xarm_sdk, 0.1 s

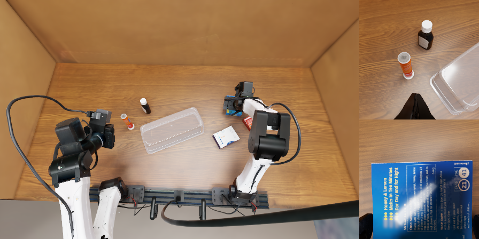R 463 -293 27, 47 -4 -88, -10 -100 -1, 89. L 228 254 259, 72 -14 -68, -19 -98 0, 0. Camera -8 -21 874, 41 3 -91, 3 -100 -2
right.set_servo_cartesian([462.6, -292.6, 26.9, -179.5, -28.0, -6.0])
right.set_gripper_position(834)
left.set_servo_cartesian([228.3, 254.2, 258.6, 179.7, -47.4, -10.6])
left.set_gripper_position(0)

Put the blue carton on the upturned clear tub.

right.set_servo_cartesian([462.5, -292.7, 25.6, -179.5, -28.0, -6.3])
right.set_gripper_position(794)
